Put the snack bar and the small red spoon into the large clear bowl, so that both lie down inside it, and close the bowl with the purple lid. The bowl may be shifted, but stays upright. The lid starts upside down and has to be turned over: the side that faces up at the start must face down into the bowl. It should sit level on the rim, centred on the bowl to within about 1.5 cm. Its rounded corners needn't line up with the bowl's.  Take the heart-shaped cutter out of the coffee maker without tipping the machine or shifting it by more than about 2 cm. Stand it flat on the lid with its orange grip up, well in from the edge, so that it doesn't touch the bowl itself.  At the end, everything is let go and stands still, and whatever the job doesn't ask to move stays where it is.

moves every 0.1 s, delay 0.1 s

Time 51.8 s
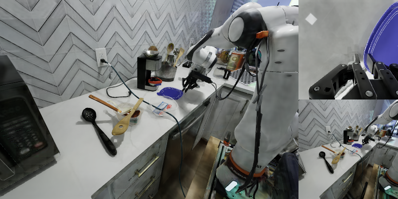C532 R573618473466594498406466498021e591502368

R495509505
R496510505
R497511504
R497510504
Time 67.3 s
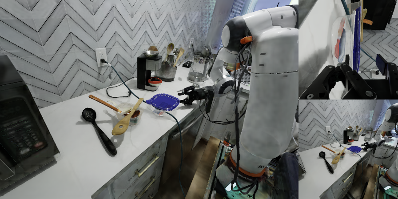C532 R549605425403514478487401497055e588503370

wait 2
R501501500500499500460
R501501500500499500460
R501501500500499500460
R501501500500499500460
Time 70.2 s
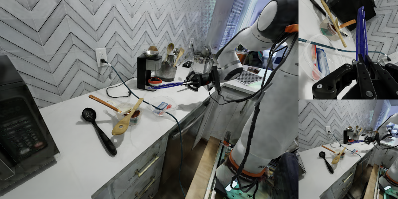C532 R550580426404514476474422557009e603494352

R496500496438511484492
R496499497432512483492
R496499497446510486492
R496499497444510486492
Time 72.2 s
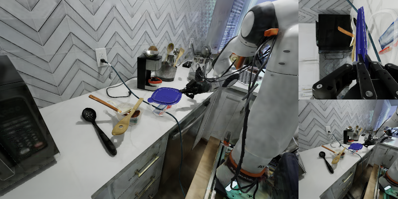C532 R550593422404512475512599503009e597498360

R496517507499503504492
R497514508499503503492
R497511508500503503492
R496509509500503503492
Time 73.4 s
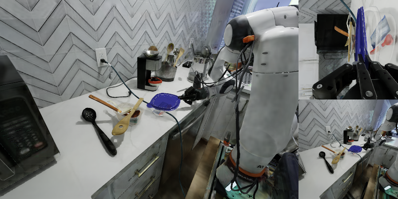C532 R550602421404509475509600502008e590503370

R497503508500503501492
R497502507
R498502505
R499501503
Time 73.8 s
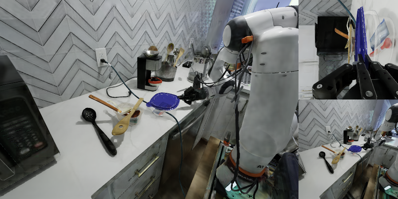C532 R549603423403508477508600502008e590503371

hold
hold
hold
hold
R500502500500500500520
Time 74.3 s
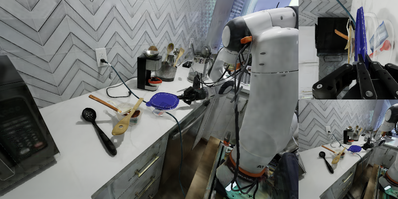C532 R549603423403508478508600502008e590504371

R500505500500500500520
R500507500500500500520
R500509500500500500511
R496506499
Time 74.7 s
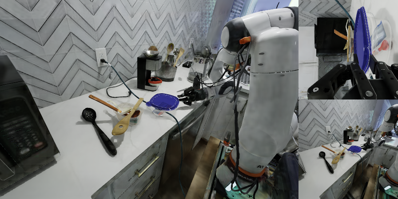C532 R549604423403509478508600502027e589504372

R492503498
R490499497
R490498497
R491498497
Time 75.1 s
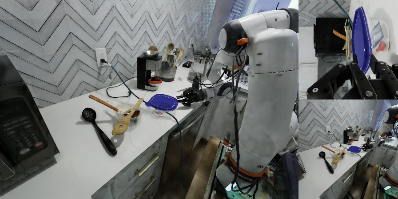C532 R547606423403508478508600502028e588505373

R492498497
R494498497500500499527
R495498497500500499527
R495499497500500499525
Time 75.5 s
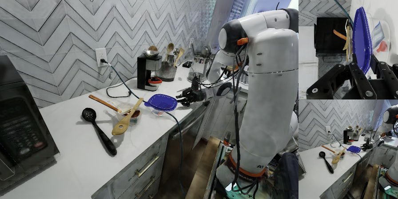C532 R546606423403508477507600502034e588505373

R496498497500501499516
R496498497500501499507
R496498498
R497498497
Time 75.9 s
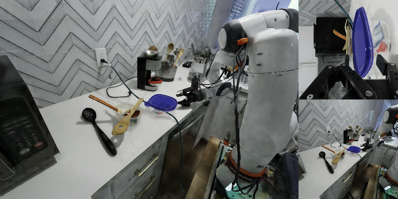C532 R546606423403508477508600502055e588505373

R499496498
R501496498
R502496499
R502497500
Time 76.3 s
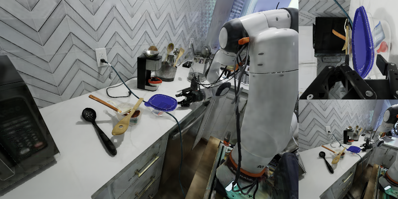C532 R545606422403508477508600502055e588505372

R501498500
R509500502
R517501504
R528502507
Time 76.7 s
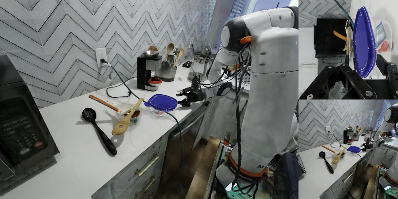C532 R546605423403508479508600502055e589504371

R538502508
R538493506500497500500
R535485505500495500500
R524470503500495500500
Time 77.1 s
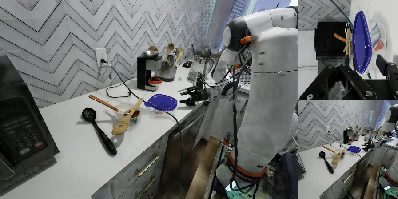C532 R554604425402509483509600502055e592503371

R513456500499494500500
R507452498499494500500
R504452495500495500500
R504467494500495500500
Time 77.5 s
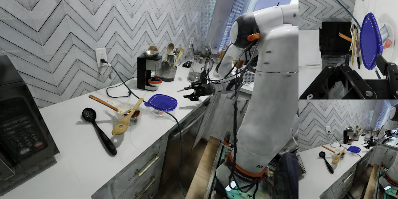C532 R558594427402508482508600501055e595501367

R503483494500496499500
R503496494500496498500
R502504494500496498500
R502507494500496498500
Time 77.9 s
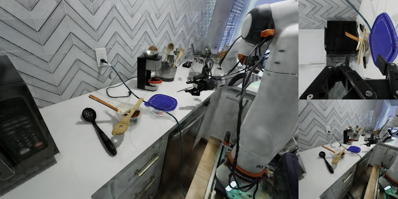C532 R558586427402507481506600502055e599498361

R502507494500496498500
R502506496500497498500
R502504498
R501503500
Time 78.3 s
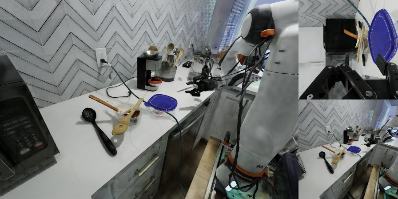C532 R558587425403508479508600501055e599498361

R501502502
R501502503
R501502503
R500502502
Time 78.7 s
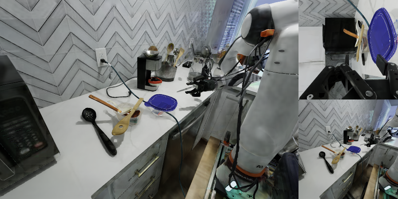C532 R559587425403508478508600501055e599498361

hold
hold
hold
hold
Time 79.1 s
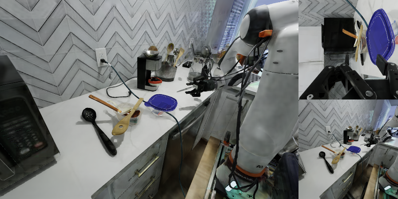C532 R559588426403509478509600502055e598498362

R500498500
R500498500
R500498500
R500498499
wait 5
R495500507508498500479
R490500514516497499479
R485501521522495498481
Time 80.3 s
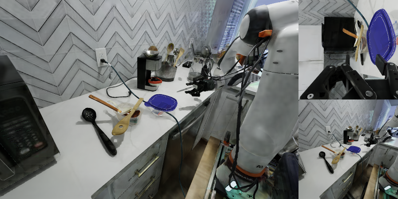C532 R558587426403509477508600505048e598498362

R482503526526495496491
R481504528527495495500
R480504529528495495500
R481504529528495496500
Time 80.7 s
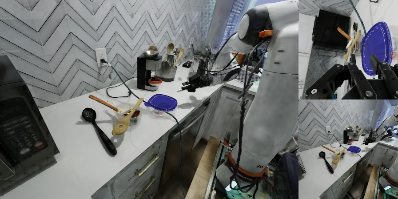C532 R554587432405517474509595530034e597498362

R481503528528495496500
R482503528528495497500
R482503528528495497500
R482503529528496497500
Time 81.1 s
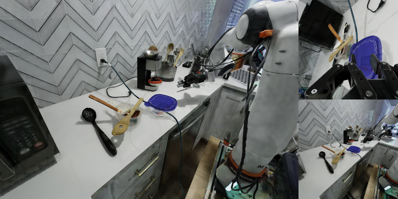C532 R548587439407527474509583555034e595498362

R482503529528496496500
R481502530528496497500
R480501530528496497500
R478502533528496497500
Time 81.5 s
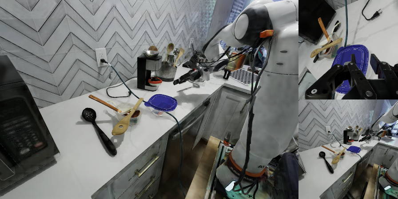C532 R544588447410537477507564577034e593499362

R476504537527496497500
R473506541526497498500
R471509545525497499500
R476511540520498499500
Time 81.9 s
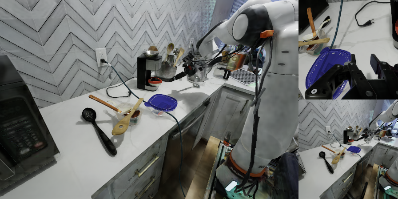C532 R537588455413545483503540591034e591499363

R477515542518499498500
R477516544517499498500
R476515544517499499500
R481513536512500499500
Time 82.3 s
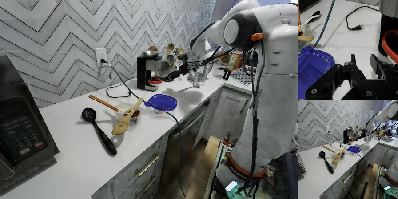C532 R531591465414549488499522597034e586502366

R483512532511501499500
R486510530510501499500
R487508528509501500500
R488507526508502500500
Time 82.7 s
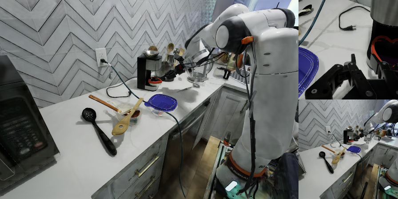C532 R526594472415552491496512599034e582505370

R490507524507502500500
R491507521506502500500
R492506519505502500500
R493506519505503500500
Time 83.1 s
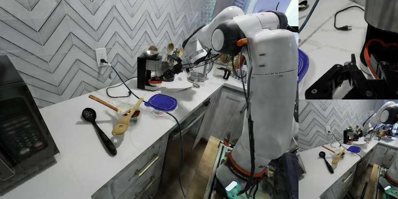C532 R523595476416553492495505600034e580507372

R493506519505503501500
R493505518504503501500
R495505515503503501500
R497504513502503501500
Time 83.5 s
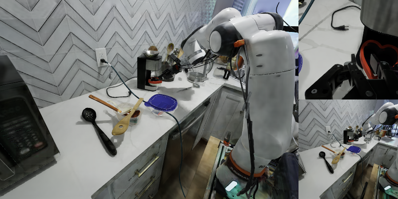C532 R522595479416553494494502600034e579508374

R498503511501504501500
R499502510501504501500
R499502510501504501500
R499502510501504501500
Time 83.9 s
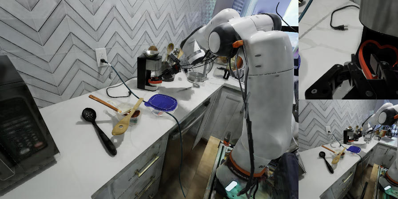C532 R521596479416553494494501600034e579509374

R499502508501503501500
R499502505
R500502503
hold
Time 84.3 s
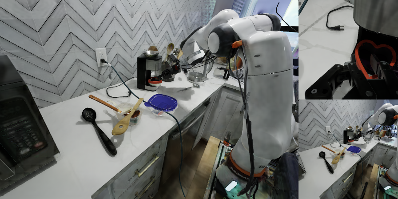C532 R521596481415553497497500600034e578509375

hold
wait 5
R495505498500495500500
R490510498500491500500
R484514497499491499500
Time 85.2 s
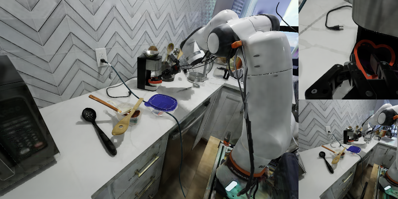C532 R521597482415553497496499600034e578510375

R481517497499493499500
R482516497499495499500
R484513496499497499500
R489508498
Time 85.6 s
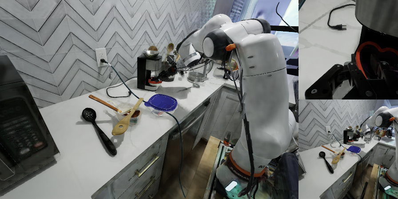C532 R515601481416553492490499599034e576513378

R491505499
R494503500
R495502500
R496502500
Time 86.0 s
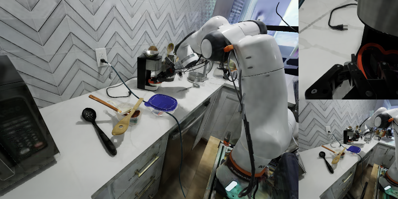C532 R513603481416553490489500599034e575514379

R497502500
R498501500500500500466
R498501500500500500466
R498501500500500499468
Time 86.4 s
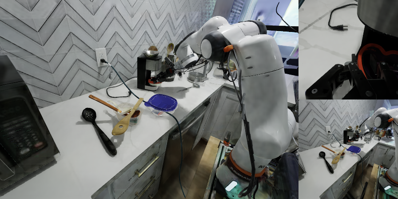C532 R512603481415553490489500599027e575514379

R499501500500500499478
R500501500500500499488
R501501500500500499491
R501501500500500500491
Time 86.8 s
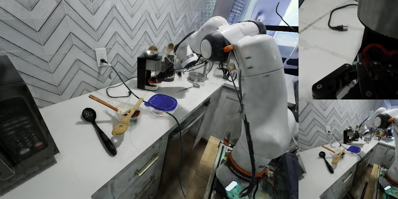C532 R512603481416553490489500599009e574514379

R501501500500500500491
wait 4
R502497500
R503494500
R509491499
R513489497
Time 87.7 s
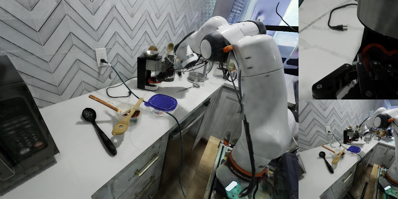C532 R512603481416553491489500599009e574514379

R514488495
R517483491
R520477487
R516478486
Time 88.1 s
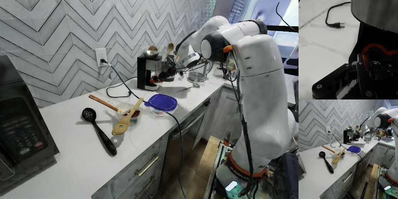C532 R516602483416554493491499600009e575514379

R512481484
R507485483498498501491
R505489482498497500491
R504490482498497500491
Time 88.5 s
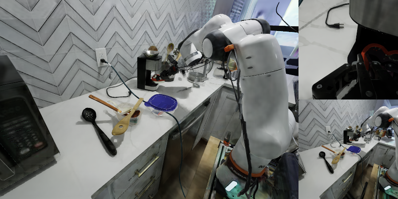C532 R519600484416553493491498600009e576513378

R504490483498497500491
R503489486
R502491490
R501494494
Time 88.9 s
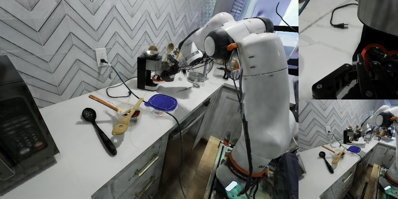C532 R519598480416554491488499599009e577511377

R500498498
hold
R499503502
R499503503
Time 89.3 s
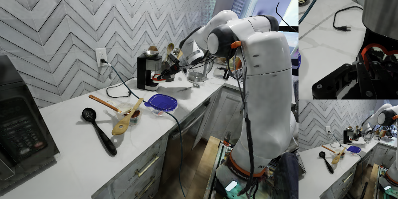C532 R520596478416553490488500599009e578510376

R500503503
R500503504
R500503504
R500503504
R500503503
R500503503
R499502503
R499501503
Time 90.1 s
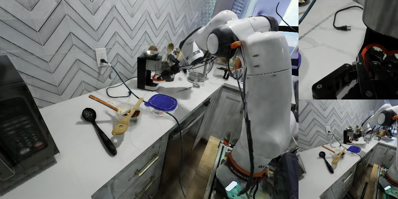C532 R520597478416553490488501599009e578510376

R499500504
R499500503
R499500503
R500500502
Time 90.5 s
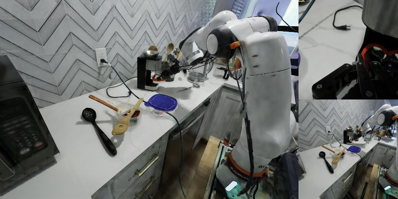C532 R519597479416553490488500599009e578510376

hold
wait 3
R501498485
R502497470
R502496455
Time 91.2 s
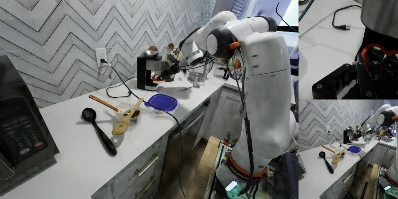C532 R519597479416553490488500599009e578510376

R502494456
R503491448
R505489443
R506490437
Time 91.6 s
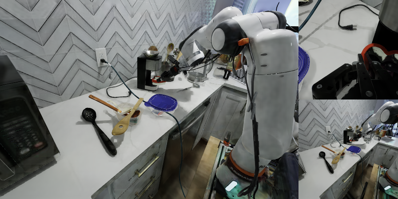C532 R519598471417554490489501599009e580506371

R505491446
R505490443
R505491441
R505492435
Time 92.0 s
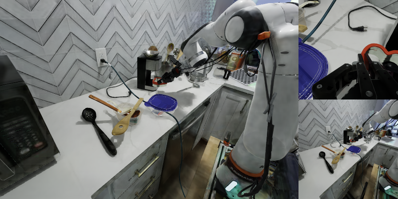C532 R520596460417554490490502599009e585500362

R504492445
R504491442
R504491440
R504492435
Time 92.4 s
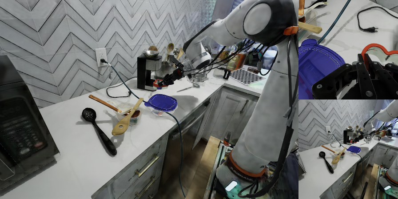C532 R520595448417554491490502599009e592496353

R503493444
R504492442
R504492441
R504492436
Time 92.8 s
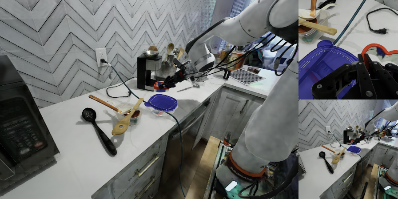C532 R521594437416554491490501599009e600493345

R503493445
R504492443
R504492441
R505494437
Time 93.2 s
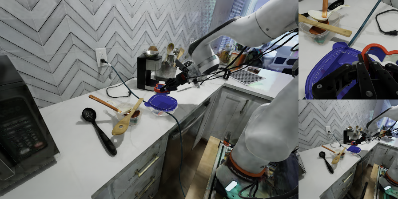C532 R521593425416554491489500599009e608492336

R504503443
R505512452
R505517465
R503518476
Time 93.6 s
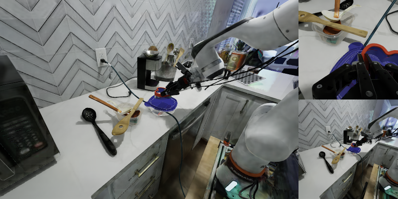C532 R521594413417554490489501599009e614492328

R500515483
R498511487
R497509489
R497509490
